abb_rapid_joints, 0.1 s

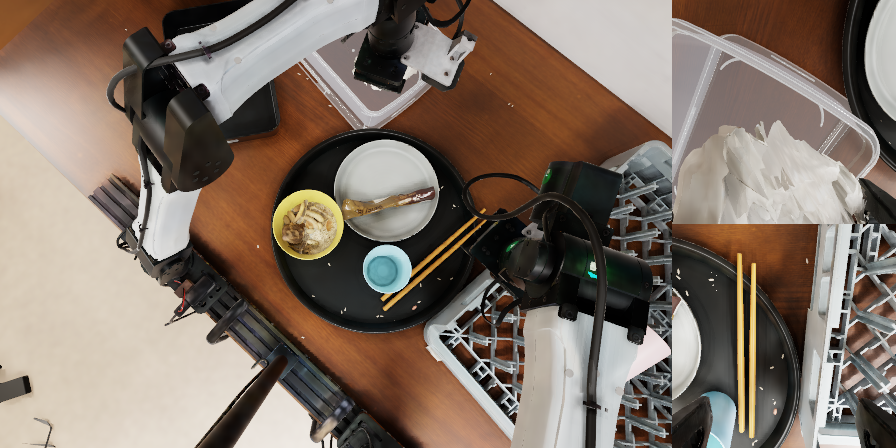R joints 22 98 89 -72 5 26, 331 -131 187, 19 -2 -98, -7 -100 0, 70. L joints -10 122 119 -76 -2 59, 447 168 176, 19 -1 -98, -92 -34 -18, 65. Camera 149 6 769, 11 11 -99, 67 -74 -1
T_ROB_R: MoveAbsJ [21.8,98.2,89.3,-71.7,5.4,26.3], vmax, fine, tool0;
T_ROB_R: g_MoveTo 70.1;
T_ROB_L: MoveAbsJ [-10.3,121.6,118.7,-75.6,-1.6,59.3], vmax, fine, tool0;
T_ROB_L: g_MoveTo 64.7;

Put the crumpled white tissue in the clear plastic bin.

T_ROB_R: MoveAbsJ [26.8,107.1,89.9,-68.3,3.2,35.2], vmax, fine, tool0;
T_ROB_R: g_MoveTo 65.2;
T_ROB_L: MoveAbsJ [-4.4,124.0,120.9,-69.6,-0.2,37.4], vmax, fine, tool0;
T_ROB_L: g_MoveTo 62.8;
